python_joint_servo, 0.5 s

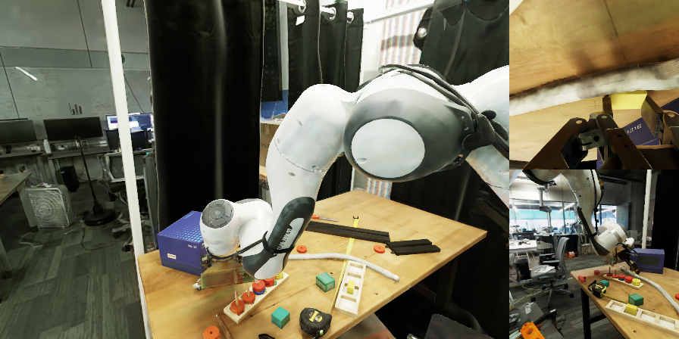R joints 30 40 -23 -107 -47 163 93, 711 77 20, 46 -34 -82, 59 81 0, 31. Camera 137 472 527, 70 -66 -27, -70 -72 -5
arm.servo_j([0.525, 0.705, -0.408, -1.871, -0.815, 2.853, 1.628])
arm.gripper.move(0.031)

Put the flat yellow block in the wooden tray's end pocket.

arm.servo_j([0.489, 0.567, -0.346, -1.942, -0.726, 2.766, 1.520])
arm.gripper.move(0.000)
